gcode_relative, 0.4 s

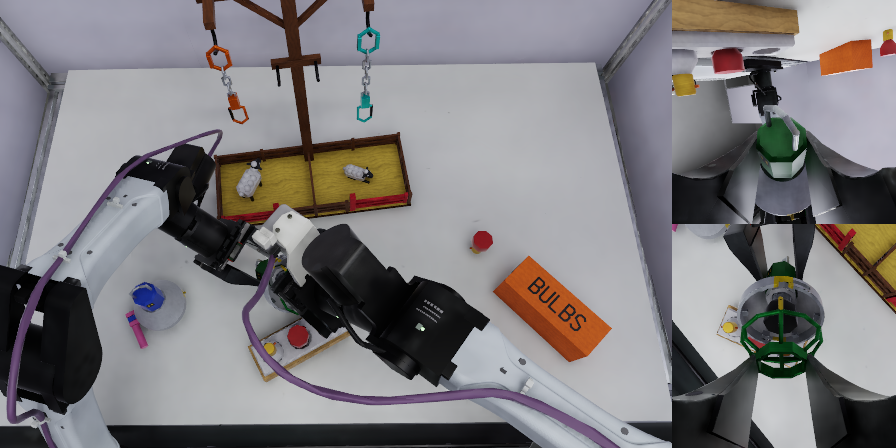R 245 9 219, 41 58 -71, 80 -59 -2, 41. L 294 78 129, -29 -68 -67, 87 -49 11, 36. Camera 68 -35 899, 37 2 -93, 0 -100 -2

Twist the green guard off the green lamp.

T1 G91 G1 X1.2 Y-0.1 Z-0.2 A0.0 B0.0 C0.0 S0.0
T2 G91 G1 X0.4 Y0.1 Z0.5 A0.3 B-0.1 C0.0 S0.0
